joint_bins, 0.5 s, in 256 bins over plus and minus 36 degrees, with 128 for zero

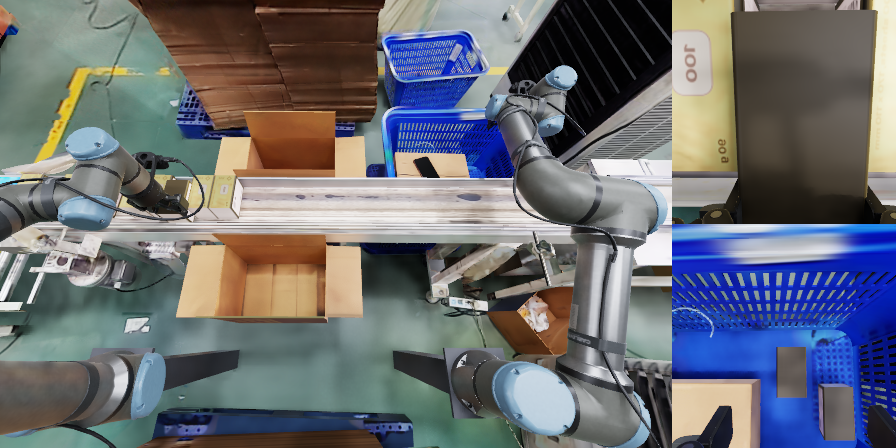R joints -101 -162 -35 -58 94 -11, 905 -774 -49, 28 0 -96, 0 -100 0, 88. L joints -85 -95 -124 -53 91 5, 449 388 77, 0 0 -100, 0 -100 0, 68. Camera 102 -91 816, 39 -1 -92, 0 -100 1

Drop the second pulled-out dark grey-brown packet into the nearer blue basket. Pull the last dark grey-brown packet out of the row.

128 138 117 129 128 128 255 128 137 136 111 128 128 132
